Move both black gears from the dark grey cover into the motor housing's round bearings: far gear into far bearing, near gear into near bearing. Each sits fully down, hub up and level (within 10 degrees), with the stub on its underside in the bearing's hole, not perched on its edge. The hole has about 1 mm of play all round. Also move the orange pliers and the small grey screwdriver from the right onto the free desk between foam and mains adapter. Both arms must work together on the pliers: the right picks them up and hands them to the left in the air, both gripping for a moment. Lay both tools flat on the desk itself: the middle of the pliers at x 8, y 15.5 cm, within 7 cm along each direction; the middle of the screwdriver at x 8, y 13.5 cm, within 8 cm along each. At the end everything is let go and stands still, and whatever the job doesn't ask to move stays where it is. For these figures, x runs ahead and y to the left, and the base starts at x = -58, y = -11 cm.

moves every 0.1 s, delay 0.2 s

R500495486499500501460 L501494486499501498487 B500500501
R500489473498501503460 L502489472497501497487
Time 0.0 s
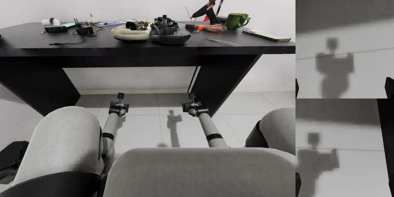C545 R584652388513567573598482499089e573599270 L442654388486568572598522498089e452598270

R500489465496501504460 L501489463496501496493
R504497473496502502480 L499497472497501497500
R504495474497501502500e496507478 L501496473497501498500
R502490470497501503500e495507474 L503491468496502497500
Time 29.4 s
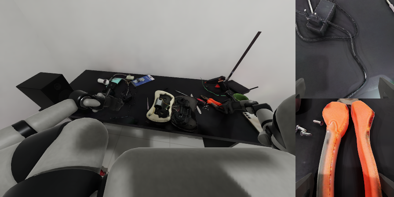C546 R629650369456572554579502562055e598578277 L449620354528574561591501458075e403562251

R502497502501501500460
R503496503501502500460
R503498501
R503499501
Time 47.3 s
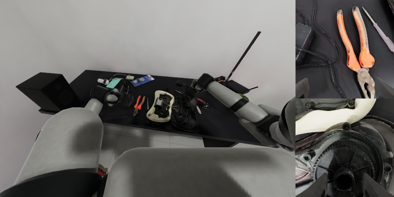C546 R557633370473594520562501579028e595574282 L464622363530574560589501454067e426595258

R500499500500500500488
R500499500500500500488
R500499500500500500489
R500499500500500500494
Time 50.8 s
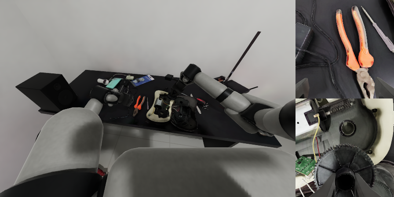C546 R539624374473594520562501579019e586571291 L464622363531574560589501454067e426595258

hold
hold
hold
R489501510
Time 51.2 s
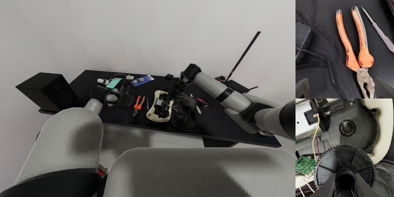C546 R539624375473594520562501578019e584571293 L464622363531574560589501454067e426595258

R480502519
R473500522
R477496517502498501500
R485502512
R492510508
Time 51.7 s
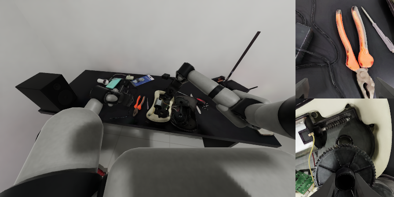C546 R532625381472594519562502578019e578570296 L464622363531574560589501454067e426595258

R494512506
R494507504
R496507502
R499509501
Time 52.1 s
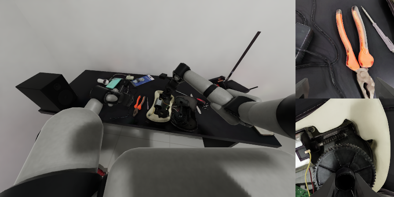C546 R530628383473594520562501578019e575570298 L464622363531574560589501454067e426595258

R499510500
R498509500
R498508501
R499508501
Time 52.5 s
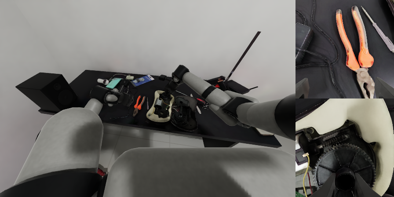C546 R530631383473594520562501578019e574571298 L464622363531574560589501454067e426595258

R499505501
R499502501
hold
hold
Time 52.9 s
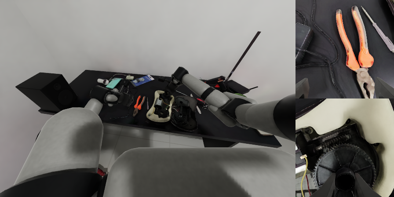C546 R530633383473594520562501579019e573572298 L464622363531574560589501454068e426595258

hold
hold
hold
hold
hold
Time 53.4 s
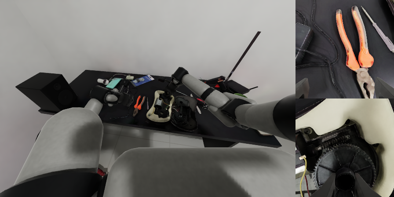C546 R530633383473594520562501579019e573573297 L464622363531574560589501454068e426595258

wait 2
R500501499
R501504498
R501506497
R501505497
R501504499
R501504500
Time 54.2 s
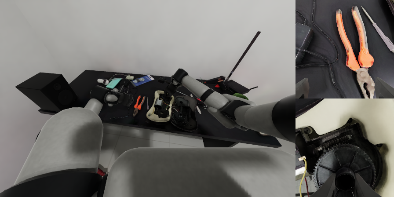C546 R529635382472594520562501579019e573574297 L464622363531574560589501454068e426595258

R501503500
R501503500
R500503500
R499503500
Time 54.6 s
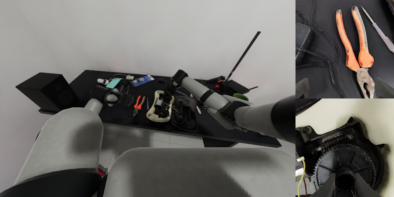C546 R530637382473594520562501579019e573575297 L464622363531574560589501454067e426595258

R499504500
R499504500
R499504499
R499503500
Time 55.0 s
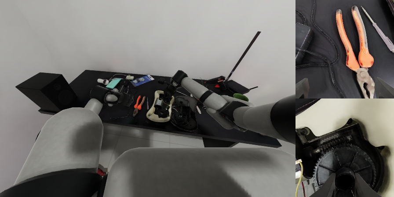C546 R529638383473594521562501579019e572575297 L464622363531574560589501454067e426595258

R499502500
hold
hold
hold
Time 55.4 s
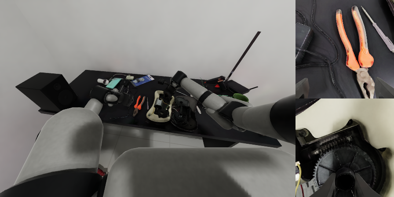C546 R529638383473594521562501579019e572575297 L464622363531574560589501454068e426595258

R499501499500500500516
R499500499500500500516
R500500499500500500511
hold
hold
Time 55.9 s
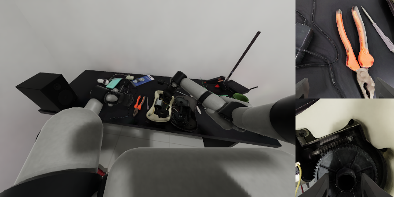C546 R529639383473594521562501579033e572575297 L464622363531574560589501454068e426595258

hold
R501480498
R502460496
R508463485500498500509
R513476475500496500509
R515495473497497500505
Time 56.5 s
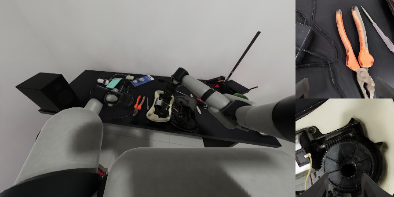C546 R529627382472593523561499579037e577573295 L464622363531574560589501454068e426595258

R518506469496498500500
R516503465497497500500
R517501464498497500500
R520502465498498500500
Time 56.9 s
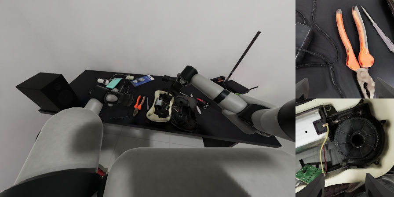C546 R535625371471593521557499582041e587572289 L464622363531574560589501454068e426595258

R520502465498498500500
R520501467498498499500
R520500466498498499500e526490475
R520500467499498500500e526488474
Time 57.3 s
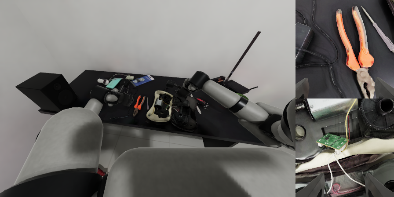C546 R541625357470594518553500585041e598572279 L464622363531574560589501454068e426595258

R520500470500498499500
R513501480
R508501483499498500500
R507498485
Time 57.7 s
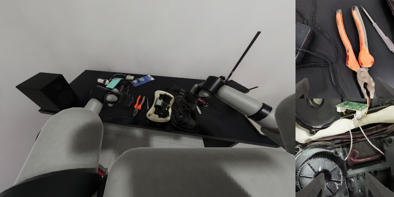C546 R548625345471594517551500586041e606569270 L464622363531574560589501454068e426595258

R509499485
R507501486499499500500e510484492
R505500488e510481495
R506499491
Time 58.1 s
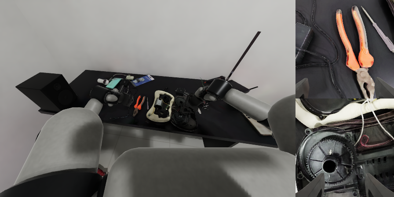C546 R550625340469594517550501587041e610567266 L464622363531574560589501454068e426595258

R504497495500498500500
R502496495
R503499492
R502499491e505483497
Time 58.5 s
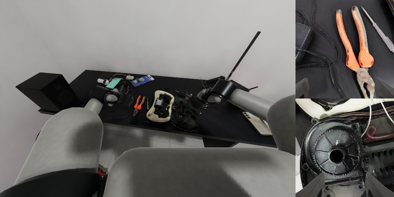C546 R552625338470594516548501587041e612562264 L464622363531574560589501454068e426595258

R501500494e504484499
R502498499
R502496503
R501496503
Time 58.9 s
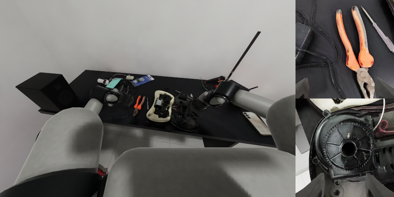C546 R552625335469594514548503588041e614559263 L464622363531574560589501454068e426595258

R500497502
R500497501
R500498501
hold
hold
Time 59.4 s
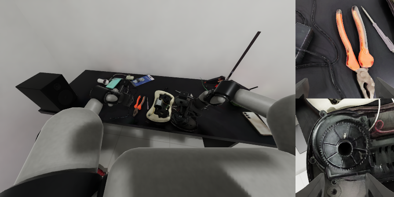C546 R552625335469594515548502588041e613561263 L464622363531574560589501454068e426595258

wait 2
R493505503500504500500
R488510506500508500500
R485512504499507500500
R489511502500505500500e491511508
R493511500499504500500e495504506
R494507501499503500500
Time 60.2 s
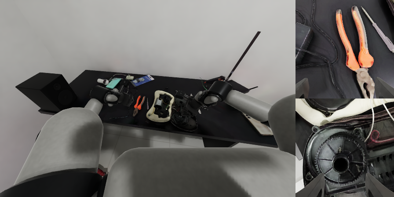C546 R548629338471594519556501583041e610566266 L464622363531574560589501454068e426595258

R495504503
R496507499
R500509498
R500508500e501493503
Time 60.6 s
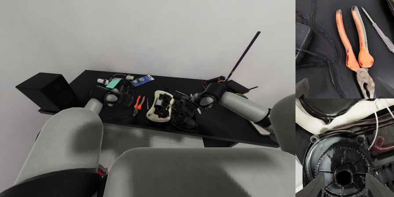C546 R546631338471594519558501582041e608568267 L464622363531574560589501454068e426595258

R498507499e501491504
R499502499500501501494
R502499501500501500494
R502500500500500500488
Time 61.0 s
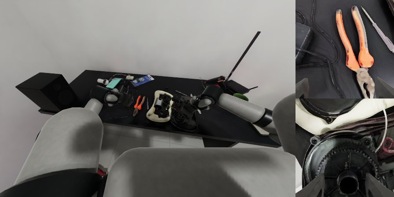C546 R545634338471594519558501581039e608567268 L464622363531574560589501454068e426595258

R501501498499500500488
R500501498499500500488
R500501497499500500488
R500501498499500500488
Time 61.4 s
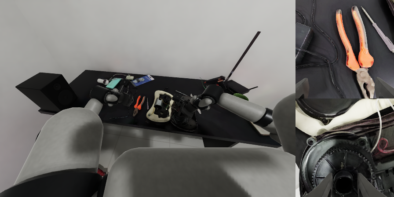C546 R546634339471594520558501581021e608567268 L464622363531574560589501454068e426595258

R500501498499500500489
R500500499500500500494
R501500499499500500494
R500499499500500500494
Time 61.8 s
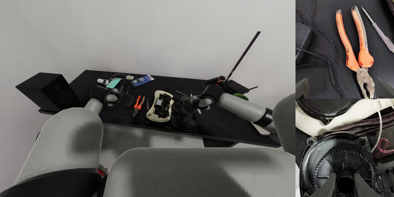C546 R546634339471594520558501581018e608567268 L464622363531574560589501454068e426595258

R500500499500500500504
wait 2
R500487500
R500474500
R489469504500501500500
R478470509e489497520
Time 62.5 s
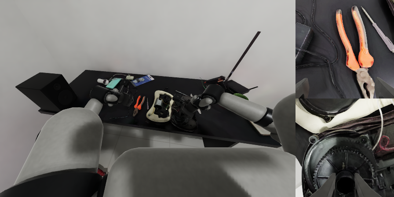C546 R546631337471594518559502581019e608566270 L464622363531574560589501454068e426595258

R469482511502501501500e485502522
R475492509
R481498507
R483499504501501501500
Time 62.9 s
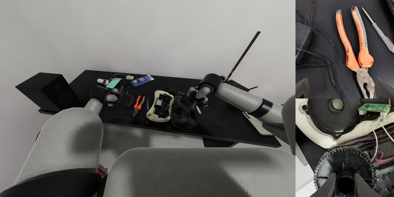C546 R538623341473594520560501580019e604567275 L464622363531574560589501454068e426595258

R487499504
R488499503e496490510
R491500503e498485510
R493495506
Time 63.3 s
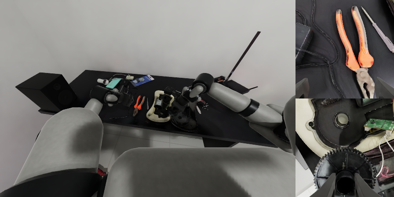C546 R532625341472594519561502579019e600570278 L464622363531574560589501454068e426595258

R493493510503501500500
R489496505
R493497503e497494506
R497497503e500492504
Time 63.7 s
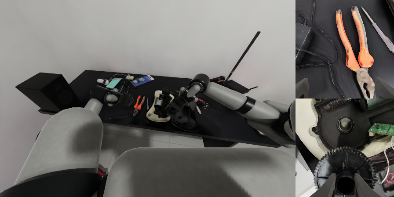C546 R530624342472594519561502579019e599567280 L464622363531574560589501454068e426595258

R499497504
R499497504
R500497503
R500497503
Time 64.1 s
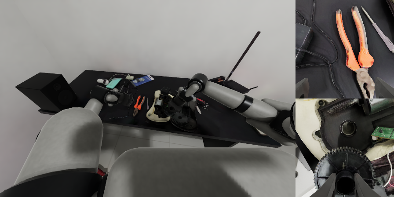C546 R529624342472594519561502579019e599567281 L464622363531574560589501454068e426595258

R499497503
R499498502
R499498501
hold
hold
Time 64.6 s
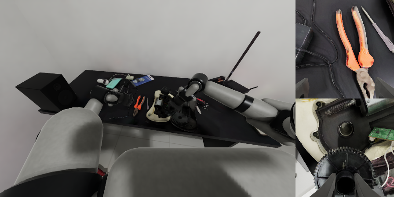C546 R529624342472594520561501579019e597567283 L464622363531574560589501454068e426595258

R488500509
R477502517
R473501517
R480500510
R490506506
R494512503e494494506
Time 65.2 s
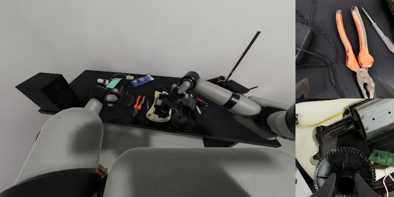C546 R520624349471593521562502579019e591569287 L464622363531574560589501454068e426595258

R495514501e496494505
R497506502
R497504502
R499506501
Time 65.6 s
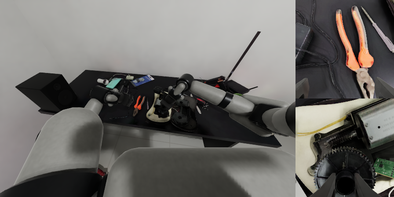C546 R519629350473594520562501579019e589568289 L464622363531574560589501454068e426595258

R499509498
R498509496
R498509497
R498509497
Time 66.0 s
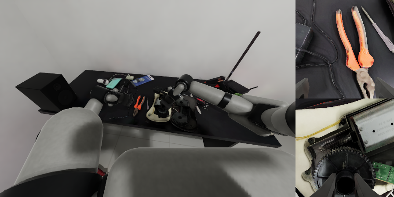C546 R520630352473594522562499578019e589568289 L464622363531574560589501454068e426595258

R498507496
R497504495
R497503495
R498503496
